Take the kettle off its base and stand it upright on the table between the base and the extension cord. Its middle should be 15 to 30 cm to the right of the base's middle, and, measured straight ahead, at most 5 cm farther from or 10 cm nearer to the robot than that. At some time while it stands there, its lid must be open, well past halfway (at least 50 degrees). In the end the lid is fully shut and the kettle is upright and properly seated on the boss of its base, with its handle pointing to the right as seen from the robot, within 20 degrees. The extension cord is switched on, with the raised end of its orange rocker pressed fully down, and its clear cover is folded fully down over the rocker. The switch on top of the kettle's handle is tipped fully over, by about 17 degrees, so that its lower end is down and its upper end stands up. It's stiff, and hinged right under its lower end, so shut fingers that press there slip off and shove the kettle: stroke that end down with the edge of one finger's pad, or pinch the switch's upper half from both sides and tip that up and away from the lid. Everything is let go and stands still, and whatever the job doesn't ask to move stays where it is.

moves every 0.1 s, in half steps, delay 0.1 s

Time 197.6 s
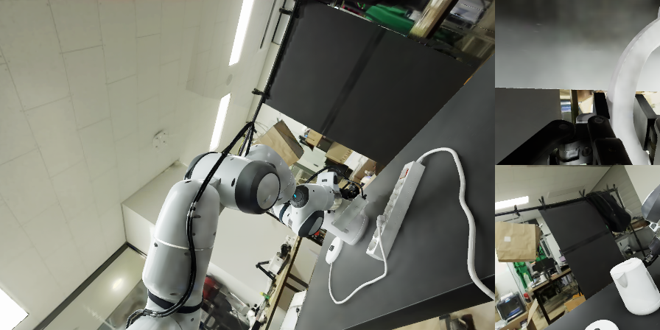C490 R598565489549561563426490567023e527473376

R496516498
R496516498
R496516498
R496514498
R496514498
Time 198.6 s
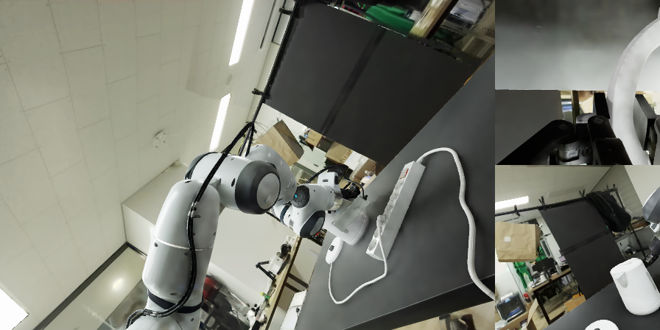C490 R598566489549561563427489567027e527473376

R499504502498498499509
R503494503
R503492503
R504492502
R504492502
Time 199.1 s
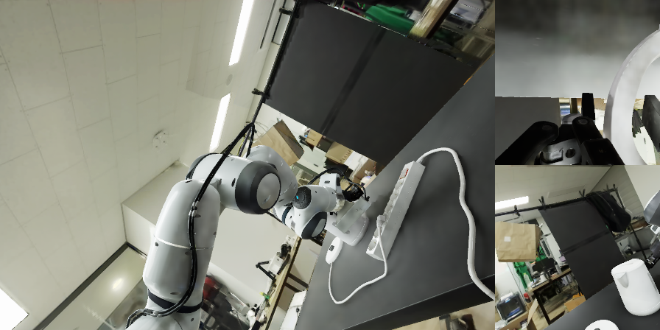C490 R598567489548562562426490567039e527473376

R502494501
hold
hold
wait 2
R485486480495500507500
R471470461490498513500
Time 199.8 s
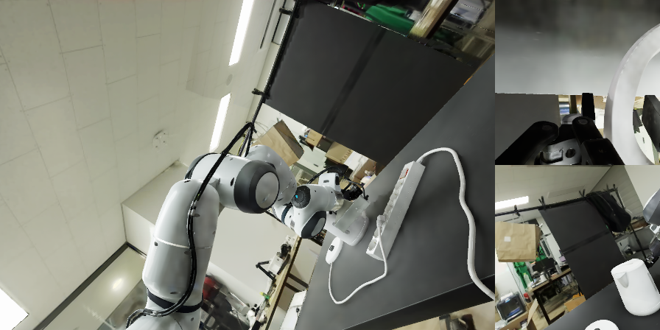C490 R598567489548562562426490566039e526469377

R455456443484498517500
R444444429479496519500
R438430427473494521500
R436424428468492523500
R440416443462492522500
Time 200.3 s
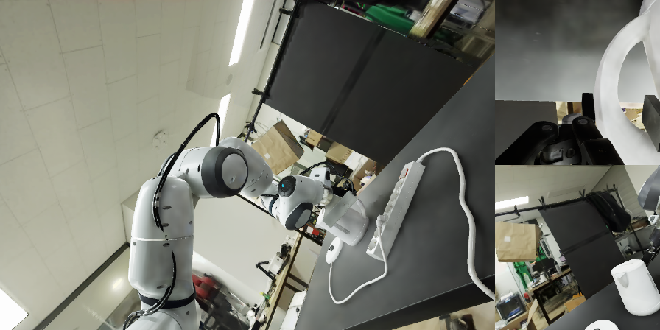C490 R593560484540570559426487566039e521453380

R456420461467494516500
R465410476468498512500
R469408486475502511500e363384597
R459424495472502518514
R460456491477502518514
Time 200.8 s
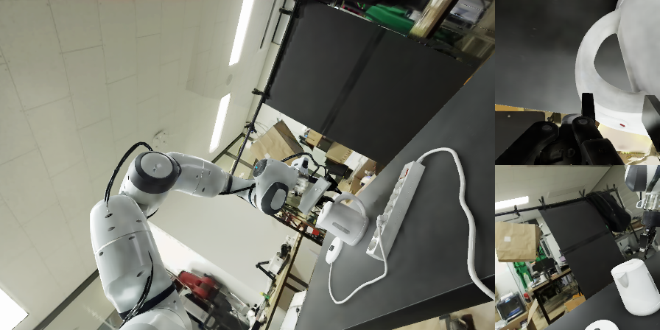C490 R588544482529583548423491563041e499424400

R454464499470500524511
R451480522466500527500
R451488546463500529500
R463496554470502524500
R469510565472502523500
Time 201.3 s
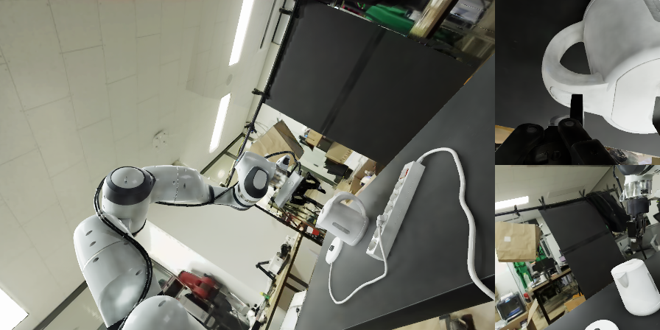C490 R578533488514594531423491564053e485417409

R475524566472502523500
R483534567472502523500
R495540555477502516500
R502548549481502513500
R504552541482500512500
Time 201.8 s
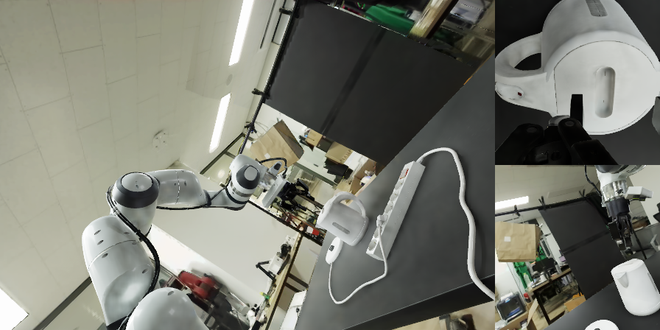C490 R572531498503598519425490565053e485420416

R504552537484500512500
R504548535484500511500
R503546532487500510500
R506544527488500508500
R505542524489500506500
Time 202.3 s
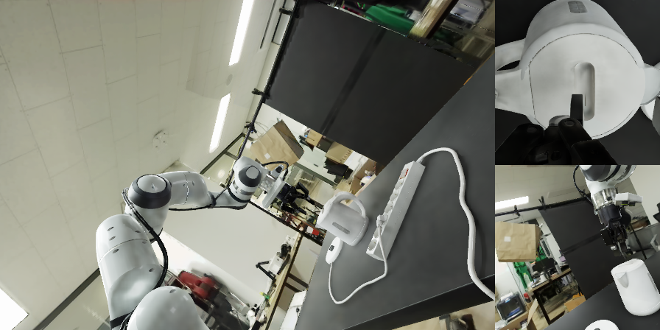C490 R570533505496599512425489566053e489426421

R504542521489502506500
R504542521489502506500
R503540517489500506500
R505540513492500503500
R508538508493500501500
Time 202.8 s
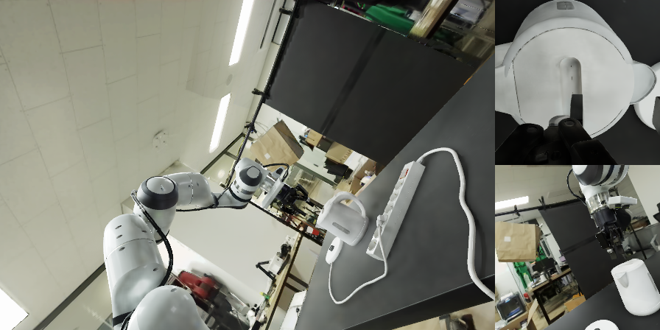C490 R570534508494599509426489566053e490429424

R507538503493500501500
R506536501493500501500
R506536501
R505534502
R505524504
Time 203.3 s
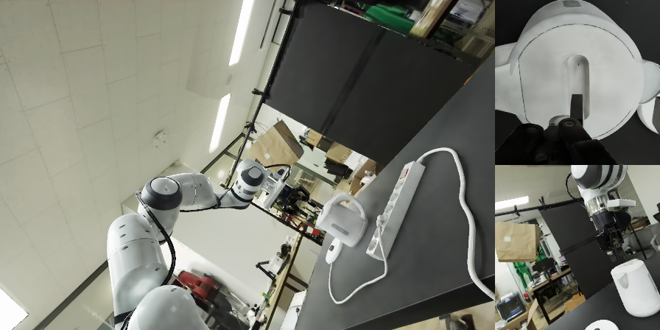C490 R570536508493600506426491566053e491431425

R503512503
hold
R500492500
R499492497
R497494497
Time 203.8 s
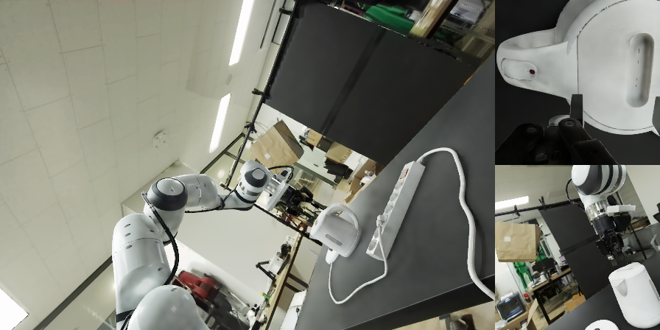C490 R571539509493600505426491566053e493434427

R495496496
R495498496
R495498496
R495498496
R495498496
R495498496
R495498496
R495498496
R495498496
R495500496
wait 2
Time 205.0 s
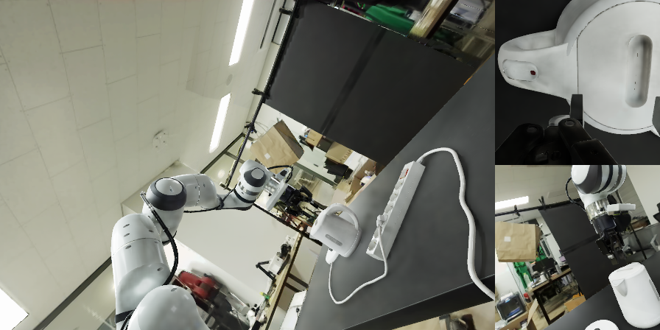C490 R570539508493600505426491566053e492433427

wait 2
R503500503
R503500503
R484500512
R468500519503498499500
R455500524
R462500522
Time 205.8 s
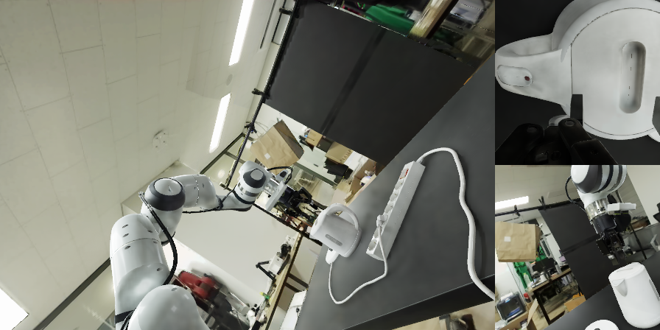C490 R568539509492600504425491566053e491432427

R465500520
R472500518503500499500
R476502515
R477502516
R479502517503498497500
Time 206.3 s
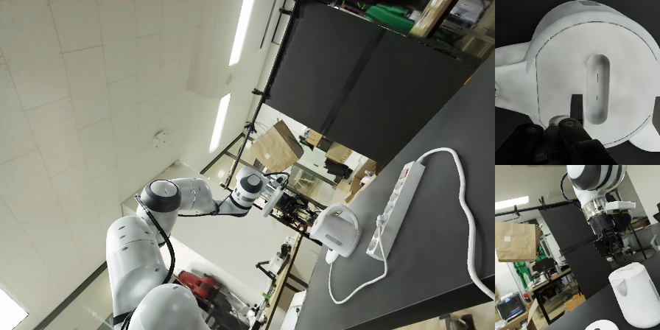C490 R562539511492600504425491565053e489430427

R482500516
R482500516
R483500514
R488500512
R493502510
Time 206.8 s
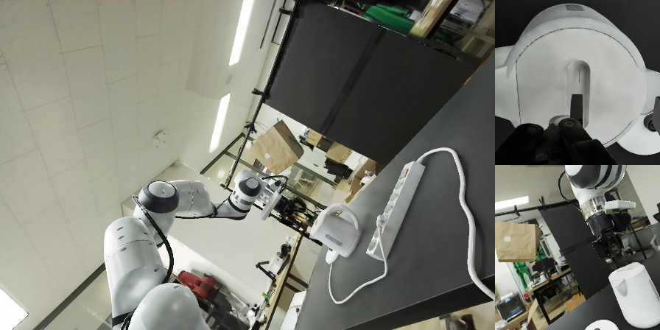C490 R558539513492600504424491564053e487429427

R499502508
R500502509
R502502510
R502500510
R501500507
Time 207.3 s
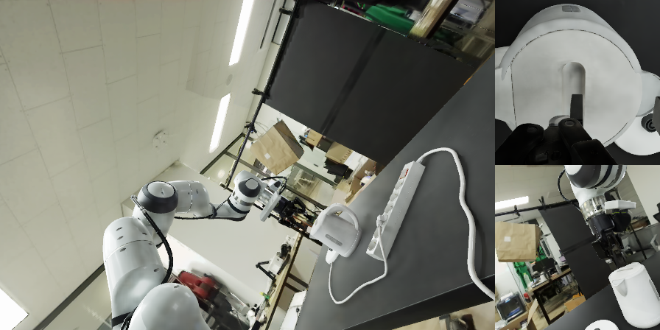C490 R558539513492600505424491564053e487429427

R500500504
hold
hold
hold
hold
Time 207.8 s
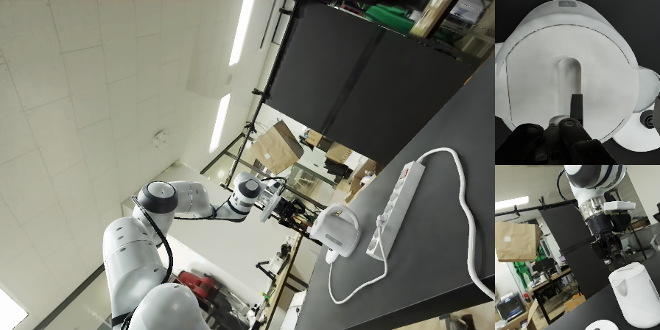C490 R558539514493600505424491564053e487429427

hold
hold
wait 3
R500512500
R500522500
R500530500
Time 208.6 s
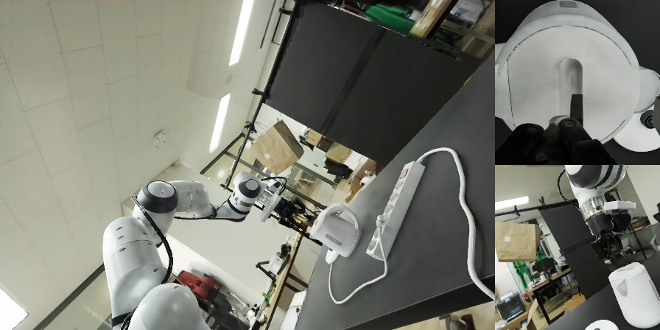C490 R558539514493600505424491565053e487429427

R502530501
R505530504
R506530507
R508528508
R508530508
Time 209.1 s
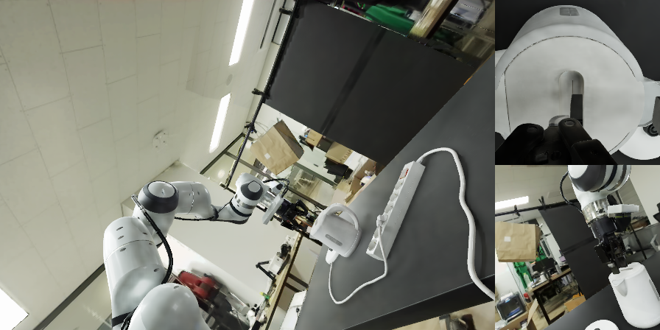C490 R557542513493600505424491565053e487429427

R508530508
R508526508
R508520508
R509516509
R509512509
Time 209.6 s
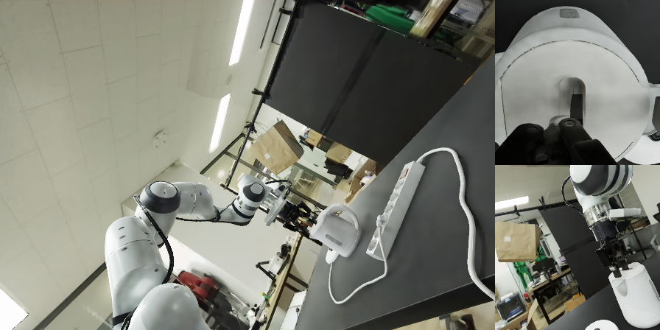C490 R557545513493600505424491565053e487430428

R508512508
R508508508
R508504508
R506500507
R504500506
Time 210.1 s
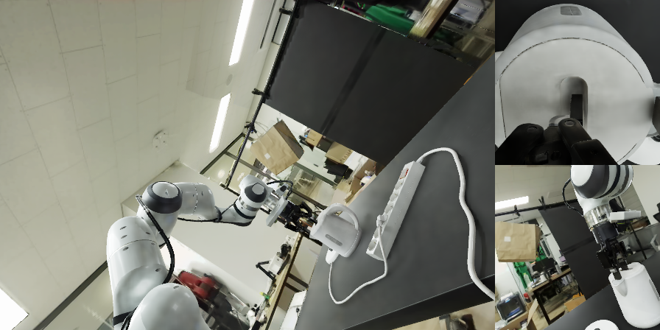C490 R557546513493600505424491565054e488431428

hold
hold
hold
R497500497
R497500497
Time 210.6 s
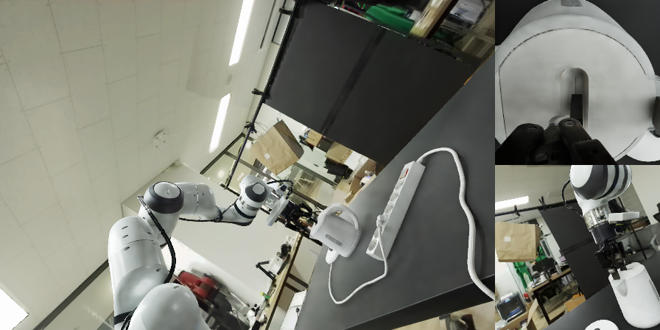C490 R558546514494600506424491564054e488432429

R497500497
R495500496
R495500496
R495500496
R495500496
R497500497
R497500497
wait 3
R498500499502500501460
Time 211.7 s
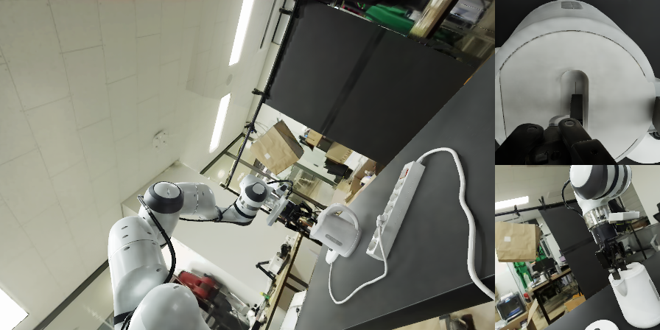C490 R558546514493600505424491564054e488432429

R498500499502500501460
R499502497500500500460
R499502497500500500460
R498502499500500500460
R498502499500500500460
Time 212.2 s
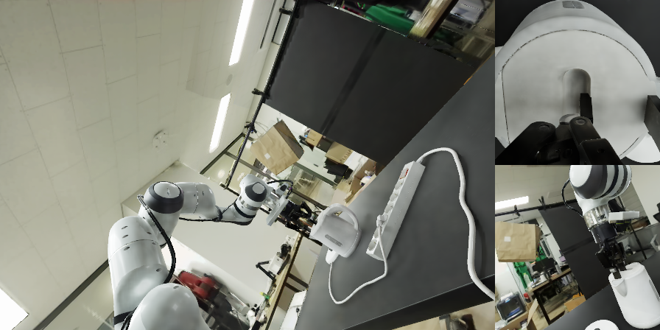C490 R558546514493600506424491564042e489432428

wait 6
R499492497510500511490
R499482497518500523490
R502474496527500534490
R502470495531500538490
R505468493532500541490
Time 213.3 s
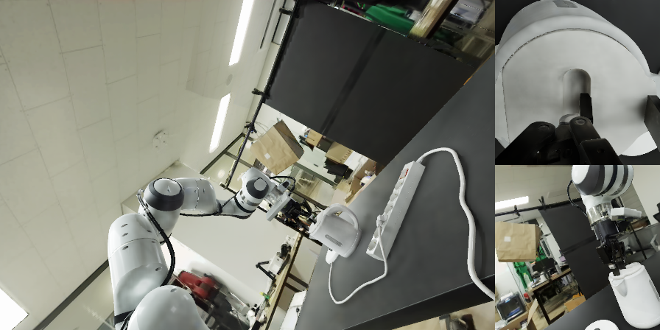C490 R558544514483598514425478563042e491431425

R505468493532500541490
R509470495531500540490
R513470499531498540490
R515470500531498540490
R520470500533500539490
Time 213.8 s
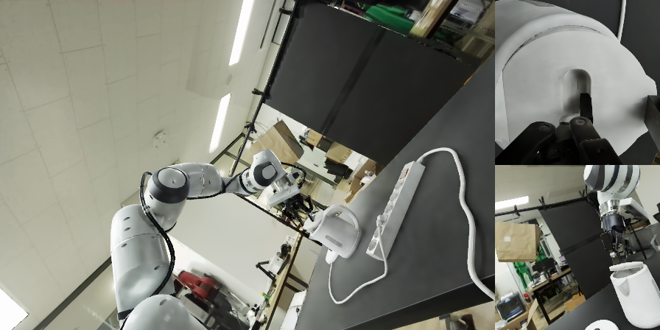C490 R558537511458584535436446554042e501434417

R524472500533500539490
R525472498533500539490
R527474499533500539490
R528476497533500539490
R528478497531498538490
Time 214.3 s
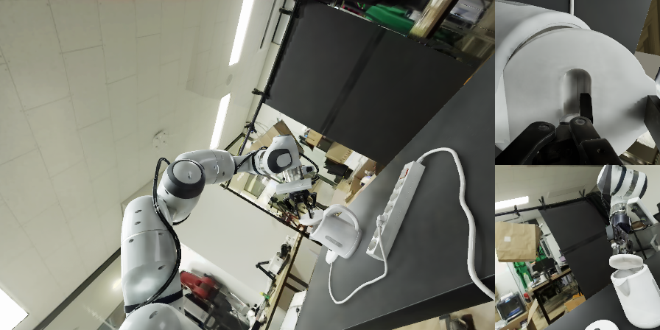C490 R561533508442566549450425543042e509441412

R527482499528498534490
R526484501525498528490
R524488500524498526490
R523490502522500525490
R524490500520500524490
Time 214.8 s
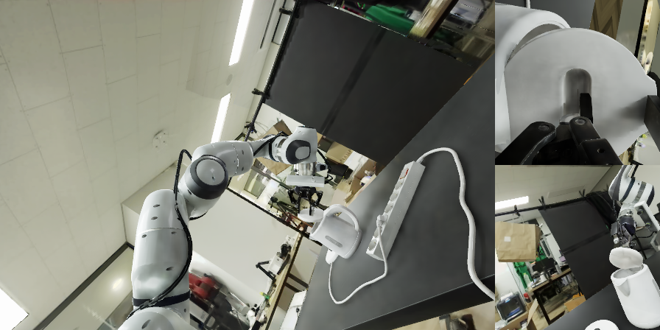C490 R564530506431544558466410529042e517453407

R521492503518500519490
R517496505511500514490
R513498510506500507490
R512500512
R510500513
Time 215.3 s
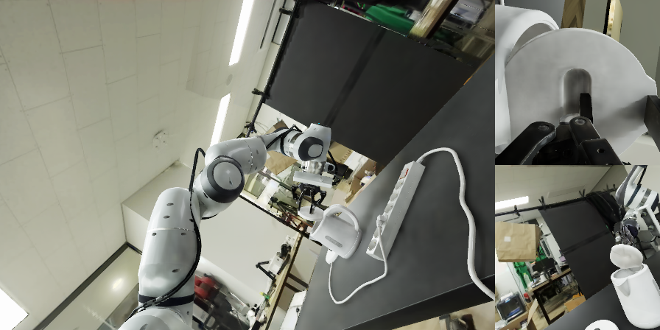C490 R565529504427532561476405520042e521461405

R510500513
R509500510
R507500510
R504500506
hold
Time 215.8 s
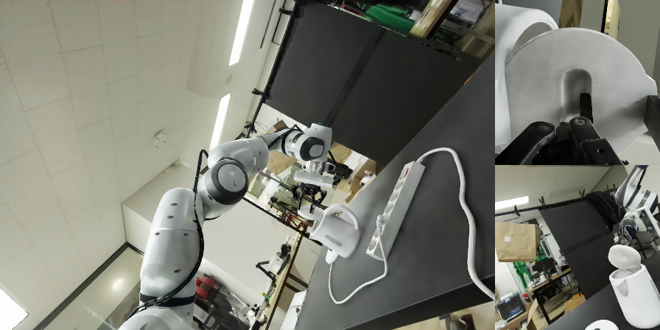C490 R567529506427531561476405520042e521463406

hold
hold
R500500496
R500500496
R500500496498500499514
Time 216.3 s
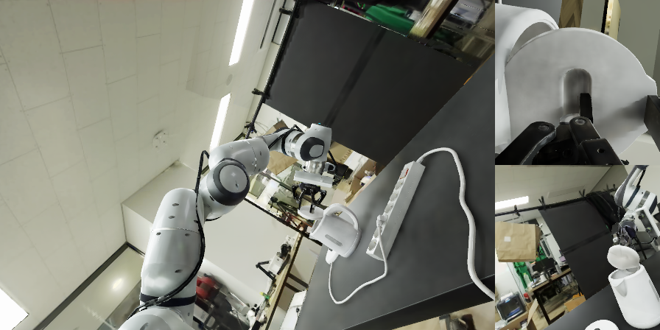C490 R567529507427531561476405520042e522464406

R500500496498500499506
R500500496498500499506
R500502496
R498502495
R497502497
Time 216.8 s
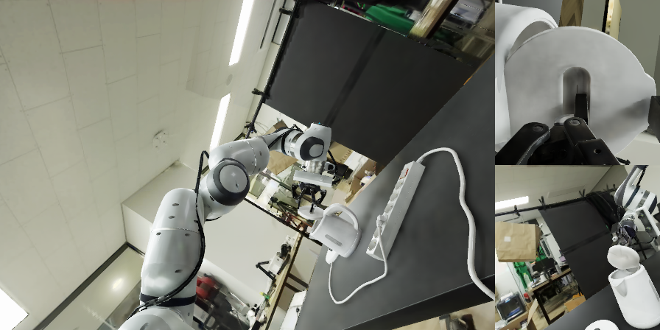C490 R567529506428532561476405520048e521464406

R497502497
R497502497
R497502497
R497500497
R503498493500500500506
R507494488500500500506
R492502503490500489500
R475508517480498476500
R466516527472500466500
R460520531466500459500
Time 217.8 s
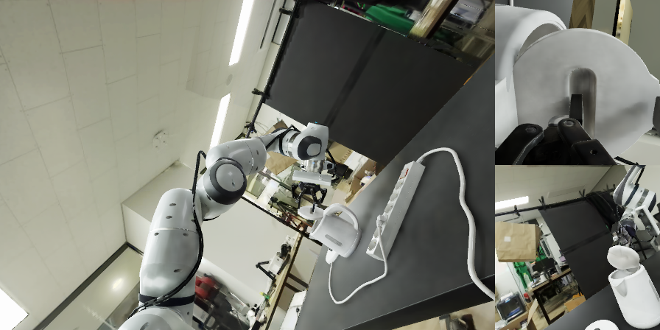C490 R567530507429538559471408525054e520461407

R461524524464500458500
R465528515464502458500
R468532508464502458500
R472536505464504458500
R472538503463504460500
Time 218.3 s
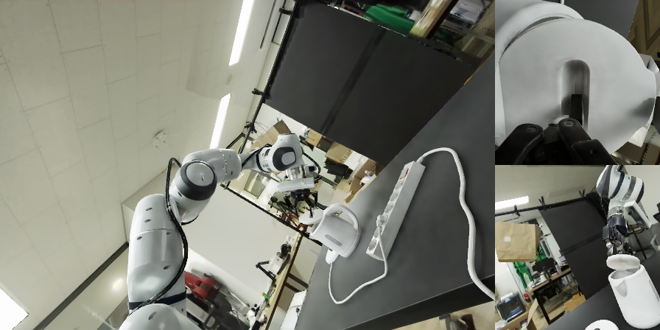C490 R562534512442567547448425542054e511445414

R474540504465504460500
R477542503466502459500
R479542502467502461500
R484534497476502470500
R488530497479502473500
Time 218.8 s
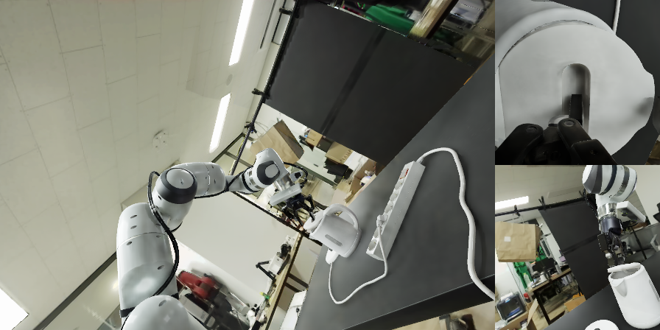C490 R559539514462587531433451555054e501436420

R491528496482502477500
R493528497482502477500
R492526499485502480500
R494526499488502484500
R496528498490502487500
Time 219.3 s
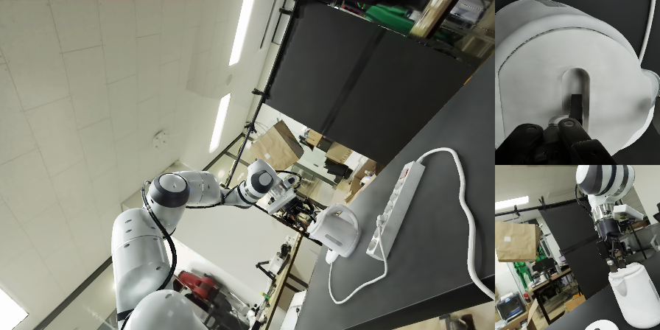C490 R558543514474594521427467560054e495433423

R497526497491502490500
R499522497494502493500
R498516499
R497514501
R497514501
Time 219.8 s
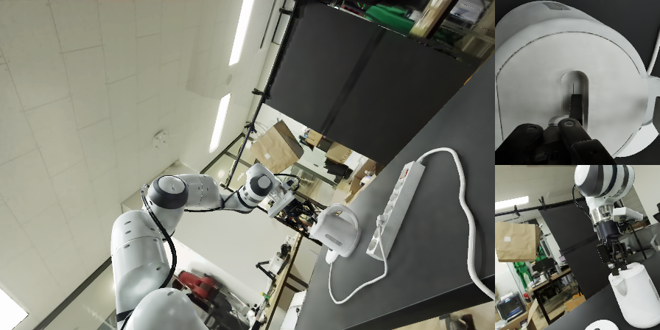C490 R558545514478596517426472562054e494433425

R497514501
R497514501
R498514499
R501512498
R502512496
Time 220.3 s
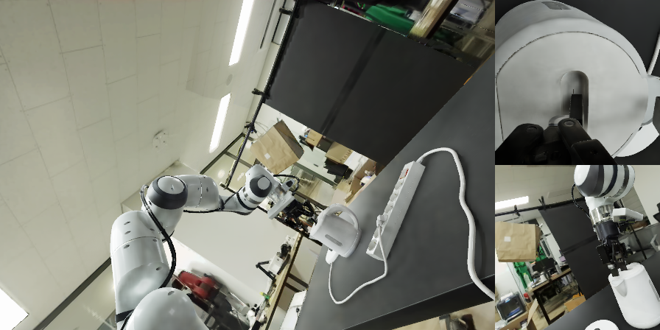C490 R557545514480596517426474562054e493432425

R502512496
R502512496
R502488496498512505500
R502462495494524508500
R509456491492534514508
R510450487492540518508
R515460485490544522505
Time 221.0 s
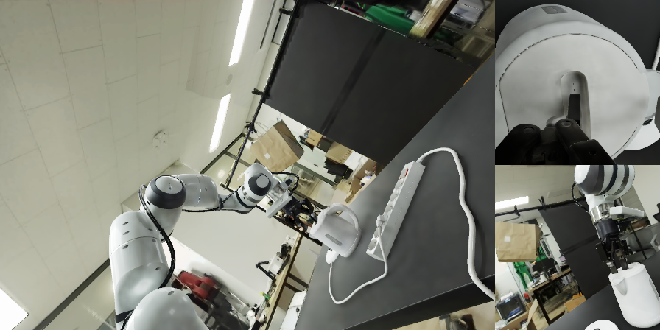C490 R559543513480597517435474571059e493432424

R520472485491546525500
R521482487493546525500
R521486492493548525500
R522490494493548525500
R523492497495548526500
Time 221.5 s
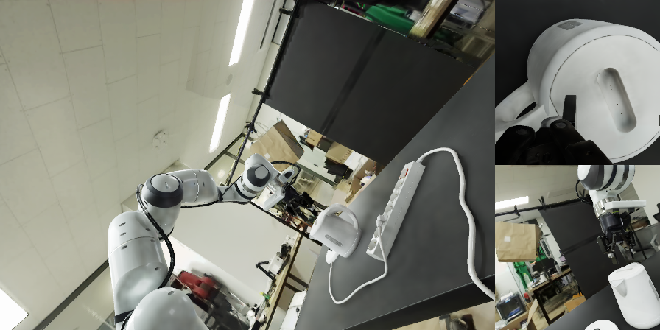C490 R564539506477596516461476589062e494431423

R525494498495548526500
R527494499495548526500
R528494497494548528500
R529494500496546529500
R529496500497546527500
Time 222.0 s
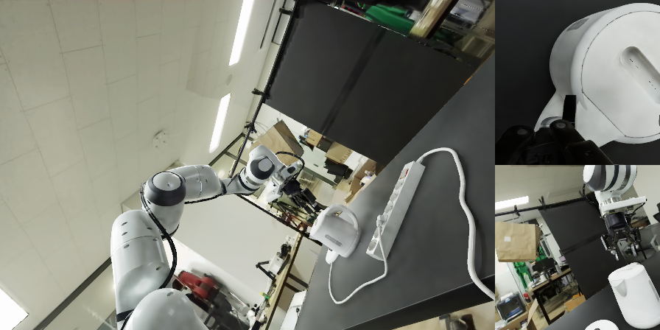C490 R570539500472594518497480598062e497433422

R528496501497546527500
R526500501497548527500
R525500502497548527500
R525504502497548527500
R525506502497546527500
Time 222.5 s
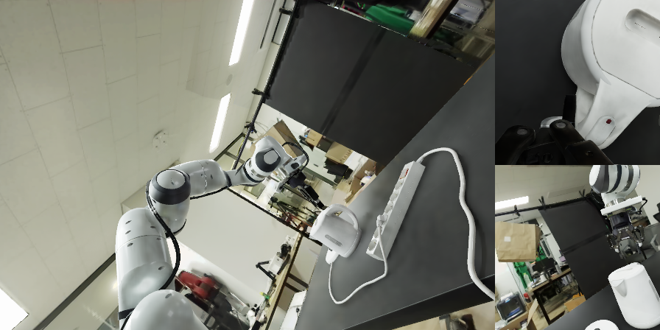C490 R576540495469592523529486595062e500436421

R523508503497544527500
R521510507498538525500
R517508510501532522500
R510502517503520519500
R505500518503518517500
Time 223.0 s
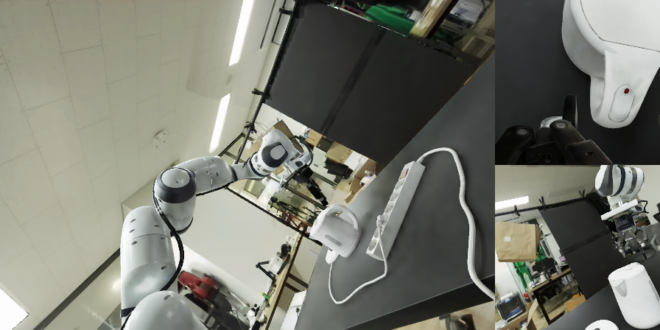C490 R580543492468591526551494586062e503439420

R505500518503518517500
R506500516503518517500
R509502515503520517500
R506500516505516518500
R503498519506510516500
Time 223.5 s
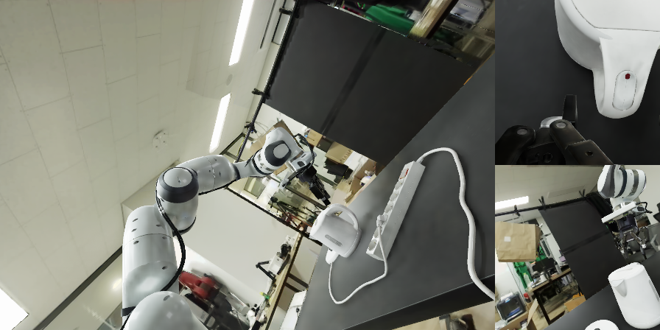C490 R583544490467590528563499578062e504441420

R499496522507504514500
R498492523508502512500
R496492524509500510500
R496490524509500510500
R499492522508498508500
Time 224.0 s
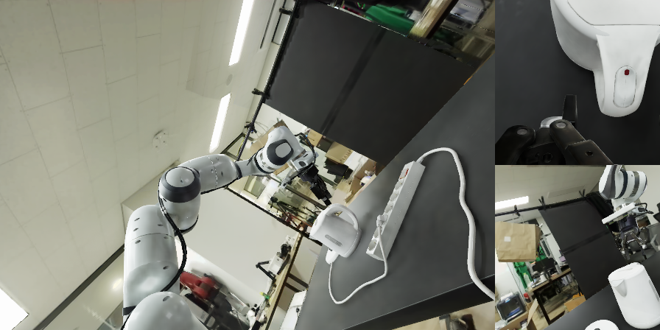C490 R582545490465589529565500576062e505442420

R503490517505498504500
R505490513
R504490511
R501492507
R499496502
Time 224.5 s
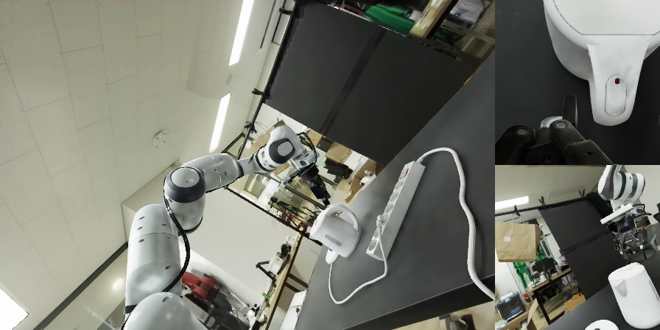C490 R583544493463587531564500576062e507444420

hold
hold
R497502497
R497502497
R497502497
R497502497
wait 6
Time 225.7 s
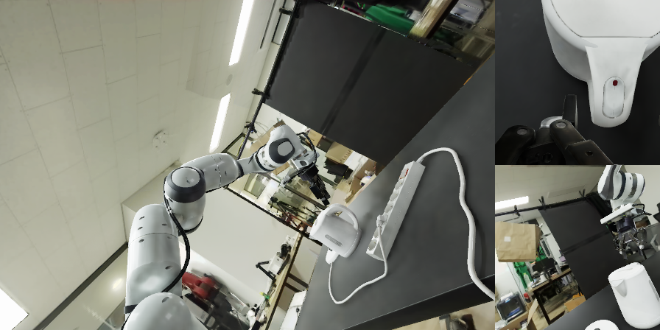C490 R582544493462587531564500577062e507445420

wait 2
R490516509502500501500
R481534518505500504500
R483532519
R485540524505502502500
R490542526508502501500
R493540525508502501500
R493540525508502501500
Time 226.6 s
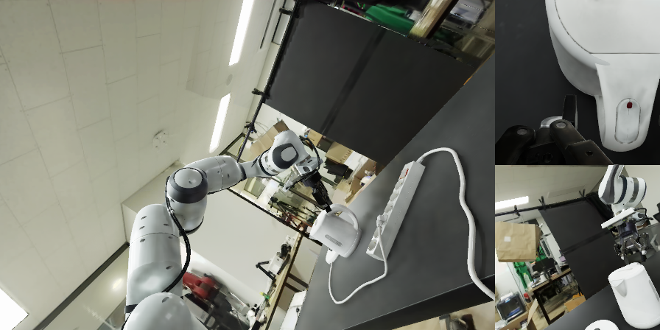C490 R578549495459586531564502577062e507446421

R497534523507502499500
R500530520507502499500
R503524519508500497500
R503522517506500496500
R503522517506500496500
